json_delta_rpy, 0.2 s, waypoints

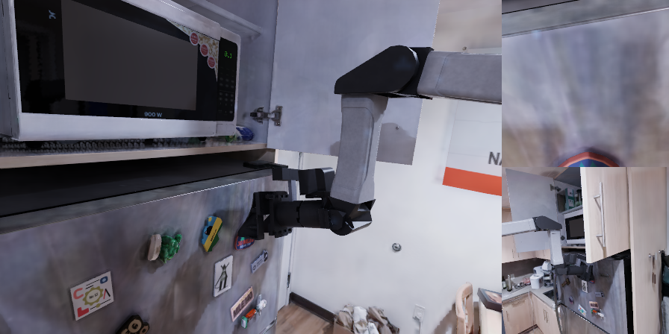R 560 -73 -196, 97 3 -24, -1 -99 -15, 74. Camera 179 420 69, 62 -77 -17, -77 -63 6

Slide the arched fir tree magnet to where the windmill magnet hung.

{"arm": {"position": {"x": 8.5, "y": -0.6, "z": 2.6}, "rotation": {"roll": -0.3, "pitch": -0.2, "yaw": 0.4}}}
